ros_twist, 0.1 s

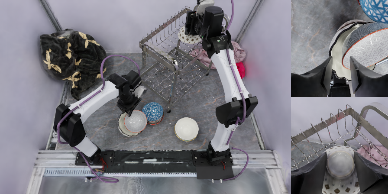R 536 -189 416, 96 18 -20, 18 -98 0, 51. L 207 132 138, 3 -13 -99, -64 -76 8, 31. Camera -170 9 954, 50 3 -87, 1 -100 -3

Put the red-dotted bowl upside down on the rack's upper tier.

right_twist: {linear: {x: 0.005, y: -0.007, z: -0.005}, angular: {x: 0.00, y: 0.00, z: 0.00}}
right_gripper: {position: 0.078}
left_twist: {linear: {x: -0.001, y: 0.008, z: 0.004}, angular: {x: 0.00, y: 0.00, z: 0.00}}
left_gripper: {position: 0.000}
